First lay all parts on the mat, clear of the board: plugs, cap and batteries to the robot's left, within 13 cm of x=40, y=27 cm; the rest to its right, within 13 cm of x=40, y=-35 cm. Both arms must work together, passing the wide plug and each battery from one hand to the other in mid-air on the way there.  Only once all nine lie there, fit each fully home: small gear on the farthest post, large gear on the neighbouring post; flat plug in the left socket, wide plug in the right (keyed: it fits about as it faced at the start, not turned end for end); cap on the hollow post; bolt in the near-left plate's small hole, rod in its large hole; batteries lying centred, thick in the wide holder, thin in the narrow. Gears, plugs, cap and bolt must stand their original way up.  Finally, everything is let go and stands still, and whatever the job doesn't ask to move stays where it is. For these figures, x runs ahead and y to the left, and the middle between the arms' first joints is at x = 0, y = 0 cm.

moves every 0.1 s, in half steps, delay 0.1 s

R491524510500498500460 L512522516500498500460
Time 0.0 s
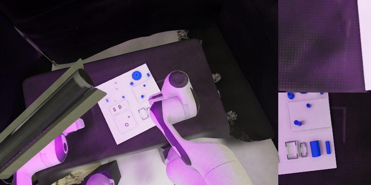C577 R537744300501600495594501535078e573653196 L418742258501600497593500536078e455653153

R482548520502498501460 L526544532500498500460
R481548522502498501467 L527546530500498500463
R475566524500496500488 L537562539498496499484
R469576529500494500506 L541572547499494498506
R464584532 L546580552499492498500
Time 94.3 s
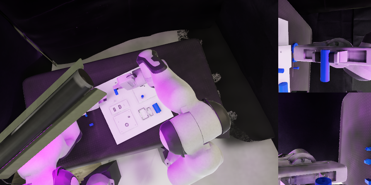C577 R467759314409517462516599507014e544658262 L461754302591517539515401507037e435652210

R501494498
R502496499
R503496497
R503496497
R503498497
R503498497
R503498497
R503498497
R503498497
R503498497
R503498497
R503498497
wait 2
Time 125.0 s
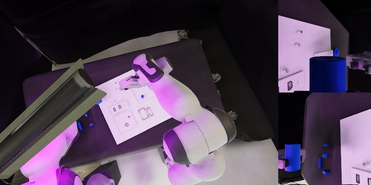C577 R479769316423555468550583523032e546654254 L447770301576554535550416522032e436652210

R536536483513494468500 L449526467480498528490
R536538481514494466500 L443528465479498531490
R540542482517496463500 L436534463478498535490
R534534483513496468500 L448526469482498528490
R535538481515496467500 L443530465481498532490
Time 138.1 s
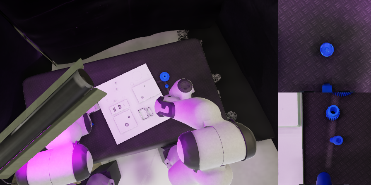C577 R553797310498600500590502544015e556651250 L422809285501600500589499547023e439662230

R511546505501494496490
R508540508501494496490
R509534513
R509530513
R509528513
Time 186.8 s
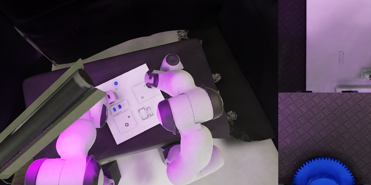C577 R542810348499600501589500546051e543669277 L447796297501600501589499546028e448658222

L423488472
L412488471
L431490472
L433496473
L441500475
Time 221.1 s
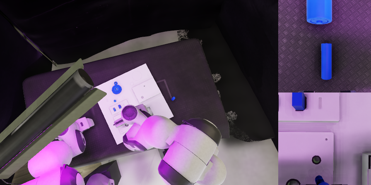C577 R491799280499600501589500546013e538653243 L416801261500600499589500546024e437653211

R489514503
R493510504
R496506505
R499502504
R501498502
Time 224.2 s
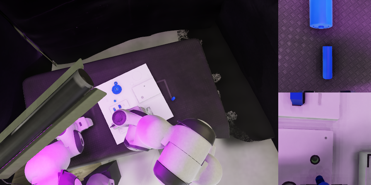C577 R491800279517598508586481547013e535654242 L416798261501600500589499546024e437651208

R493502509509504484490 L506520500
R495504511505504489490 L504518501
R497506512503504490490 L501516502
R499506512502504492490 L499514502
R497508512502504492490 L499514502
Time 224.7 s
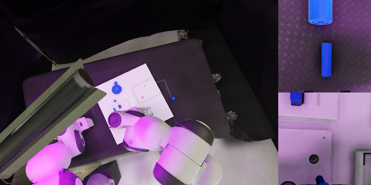C577 R491800279522597510585476546013e534654242 L416799261501600500589499546024e438652209

R495508509502504494490 L499514502
R495508505 L499510502
R496506501 L499506504
L499502504
L501498504
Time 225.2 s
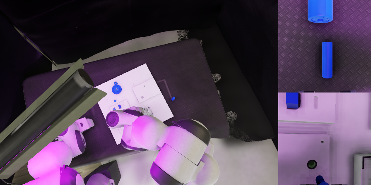C577 R490801280525596511585473545013e532655242 L416801261500600499589500546024e437652211

L501498504
hold
hold
hold
hold
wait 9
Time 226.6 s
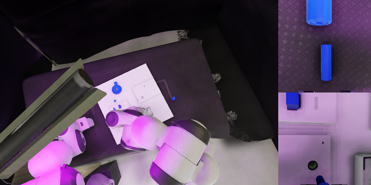C577 R490801280524596511586474544013e532655242 L416801262500600500589500546024e437653212

R504500499
hold
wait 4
R492504506 L492510514
R484510512 L483522531
R482514514 L481538538
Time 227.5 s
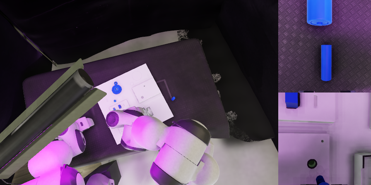C577 R490801280524596510586474544013e532655242 L416801262501600500589499546024e437653213

R482518514 L479550538
R484522512 L479556531
R487524511 L481548524
R487524509 L485542517
R487524509 L486536513
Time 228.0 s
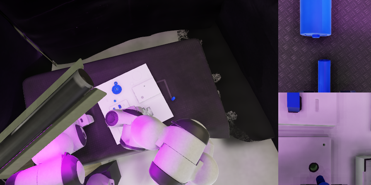C577 R489801281524596511586474544013e531655242 L415807266501600498589500546024e435657221

R487524509 L489532509
R488522507 L489530509
R488520507 L489522509
R486520506 L489516509
R486518506 L491512510
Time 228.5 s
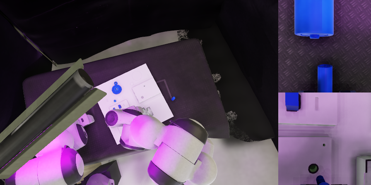C577 R489802281525596510586473544013e530656243 L414811267501600498589500546024e433660225

R485518508 L492508508
R488518507 L492506508
R491518504 L492506506
R496512501 L493504504
R498506499 L497504503
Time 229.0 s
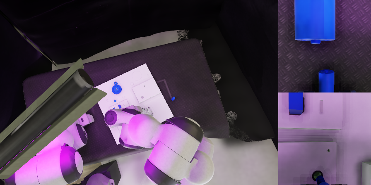C577 R488805282525596510585473544013e527657244 L413812268501600499589500546024e433661227

hold
hold
R498496499
R500498500
hold
hold
R501500498
R501502498
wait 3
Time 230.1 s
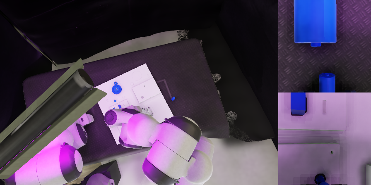C577 R487805282524597511586474545013e527658244 L413812268500600500589500546024e432661227

R502504499
R502506499
R502508499
R502506499
R502506499
R502506499
R502506499
R502506499
R502506499
R502506499
R502506499
R500496500
R500486500
R505480497
R508472492
R513464489
R518456486
R526452480
R533452478
R528464483
R519476491
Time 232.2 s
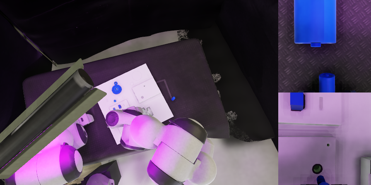C577 R489802280523597510586475544013e530656243 L413812268500600500589500546024e432661227

R511486499
R503492503
R503494505
R503494505
R503494505
R501494504
R501494504
R501494504
R501494502
R501494502
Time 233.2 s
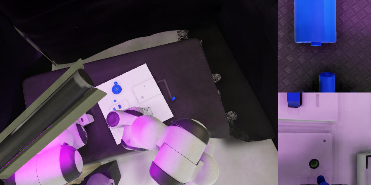C577 R490801280524597510586474544013e532655242 L413812268500600500589500546024e432661227

R500496500
R500496500
hold
hold
hold
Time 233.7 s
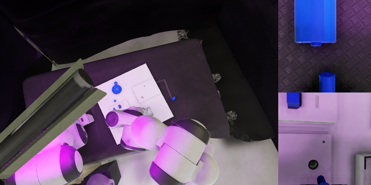C577 R490801280524596511585474545013e531655242 L413812268500600500589500546024e432661227

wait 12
R495504505
R487508509
R485510510
R484516512
R484522512
R487524511
R487526509
R487526509
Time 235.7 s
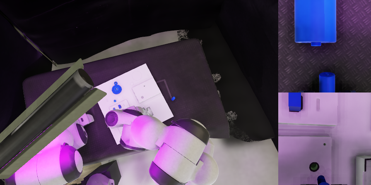C577 R489801281525596511585473545013e531655242 L413812268500600500589500546024e432661227

R487524509
R487522509
R485520508
R486518506
R488518507
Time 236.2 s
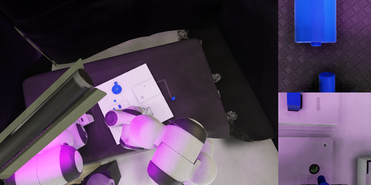C577 R489802281525596511585473545013e529656243 L413812268500600500589500546024e432661227

R491516504
R495512503
R498506499
hold
R501496498
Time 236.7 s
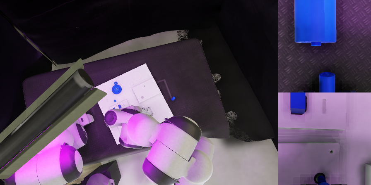C577 R487805282525596511585473545012e526658244 L413812268500600500589500546024e432661227

R501496498
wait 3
R501498498
R501500498
hold
hold
R502502499
R502504499
R502504499
R502506499
R502506499
R502506499
R502506499
R502506499
R502506499
R502506499
R502504501
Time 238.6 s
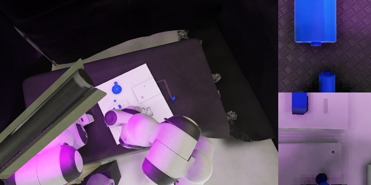C577 R487806281524597511586474545012e526658245 L413812268500600500589500546024e432661227

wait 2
R502504501
R502506501
R502508501
R502510501
R502512501
R502512501
R502514501
R502514501
R502516501
R502518501
R502518501
R502518501
R502518501
R502518501
R502516501
R502516501
R502516501
R502516501
R504518501501490498490
R506520502501482498490
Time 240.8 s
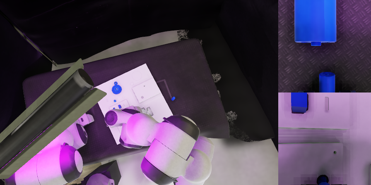C577 R487807281524597511586474545012e525659245 L413812268500600500589500546024e432661227

R506520502501484498490
R507522504500488500490
R507524504500492500490
R507524504501494498490
R507524504499494498490
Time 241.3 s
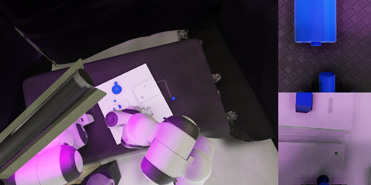C577 R487807282522597512584474549012e525659245 L413812268500600500589500546024e432661227

R507524504
R507524504
R507524504
R507524504
R507524504
R507524504
R507524504
R507524504499486498490
R507526504499478498490
R507528504499480498490
R507528504499484498490
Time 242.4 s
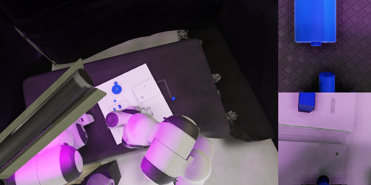C577 R487807282522597514581474552012e525659245 L413812268500600500589500546024e432661227

R507530504499488498490
R507530504499490498490
R507530504499492496490
R507530504499492496490
R507530504499492496490
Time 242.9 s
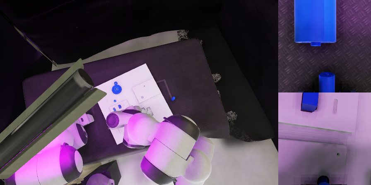C577 R487807282521597514581475554012e525659245 L413812268500600500589500546024e432661227

R507530504499494496490
R507530504499494496490
R507530504499494496490
R507530504499494496490
R507530504499494496490
R507532504499494496490
R507532504499494496490
R507534504499494496490
R507534504499494496490
R507534504499494496490
R507536504497494495490
R507536504497494495490
R507536504497494495490
R507536504497494495490
R507536504497494495490
R507536504497494495490
R507536504497494495490
R507536504497494495490
R507536504497494495490
R505516504497494495490
R503498503497494495490
R503498503497494495514
R503498503497494495514
R503498503499494496514
R503496503499496496500
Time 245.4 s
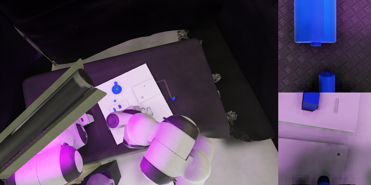C577 R487808281521597514579474555028e525659245 L413812268500600500589500546024e432661227

R501494504
R499494504
R497492503
R497494503
R498494501
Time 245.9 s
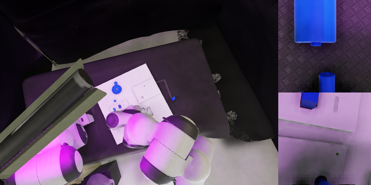C577 R488808282523596514578473556026e525659245 L413812268500600500589500546024e432661227

R498494499
R499492498
R501490498
R501470498
R502452499
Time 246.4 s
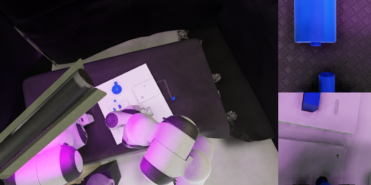C577 R487807282523596514578473556026e527658244 L413812268500600500589500546024e432661227

R513428504499500504505
R526412505498502506505
R556422509495504509500
R581440516495504511500
R597458523495506511500
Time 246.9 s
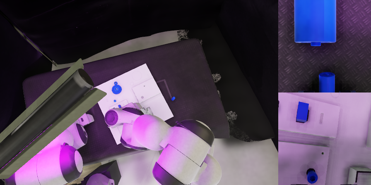C577 R490795285521597513579475555030e537653241 L413812268500600500589500546024e432661227

R605474525495506511500
R603484525494504513500
R599490526496504515500
R570494516498502514500
R570496517500502515500
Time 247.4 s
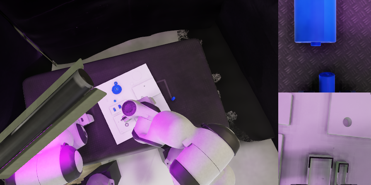C577 R509792291519598508583480553030e549649240 L413812268500600500589500546024e432661227

R572496518500500515500
R584496526500502515500
R567496519501500513500
R569494519503500513500
R571494520503500513500
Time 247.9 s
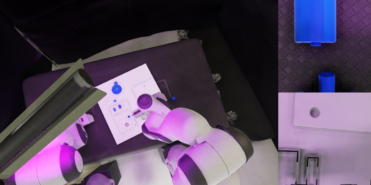C577 R522791296514599505585485551030e556649240 L413812268500600500589500546024e432661227

R583494523500502515500
R565496518501502513500
R567496519503502513500
R569498519502504515500
R578500524500504515500
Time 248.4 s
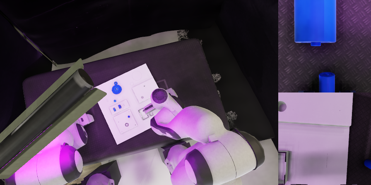C577 R535791300510599503586490550030e562648239 L413812268500600500589500546024e432661227

R562502517501504513500
R559506519503504511500
R551510516503502511500
R551514516503502511500
R552516515502502509500
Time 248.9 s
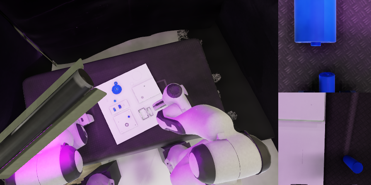C577 R546791304503600500588497548030e565648240 L413812268500600500589500546024e432661227

R539516511
R530520511
R526520511504502501500
R524522511
R523520513
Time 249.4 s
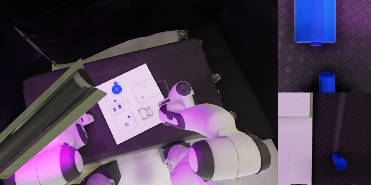C577 R552793305499600499589501546030e564649242 L413812268500600500589500546024e432661227

R523520515
R525518515505500497500
R524518517
R523516515
R517514513505500497500
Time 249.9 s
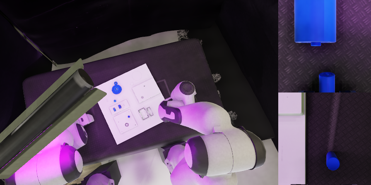C577 R555794306498600498589503546030e562649244 L413812268500600500589500546024e432661227

R511510511505500495500
R509508511505500495500
R506508510505500495500
R506508508505500495500
R505508505
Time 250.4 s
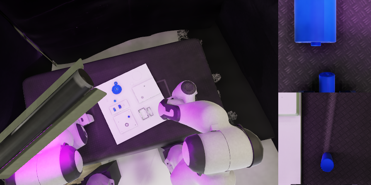C577 R556795307498600499589502546030e560650246 L413812268500600500589500546024e432661227

R503506503
hold
hold
hold
hold
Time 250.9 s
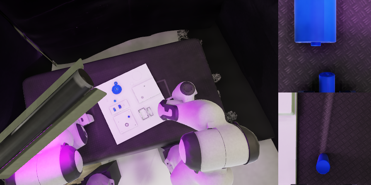C577 R556796308500600500589500546030e557650247 L413812268500600500589500546024e432661227

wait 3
R493512510
R486524519
R490526520
R500536516499494496500
R509540513499494496500
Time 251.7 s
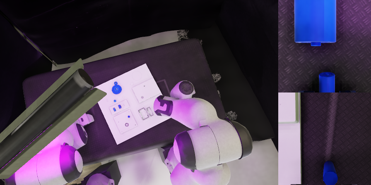C577 R553798310498600501590501544030e553652250 L413812268500600500589500546024e432661227

R514540510499496496500
R514536508
R512528508
R509524507
R508522508
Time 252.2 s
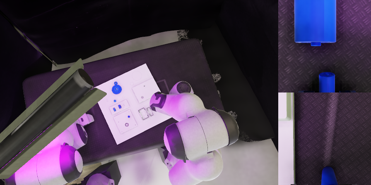C577 R554804310500600500590500544030e547655257 L413812268500600500589500546024e432661227

R508520508
R508520508
R508516508
R508510508
R508506508
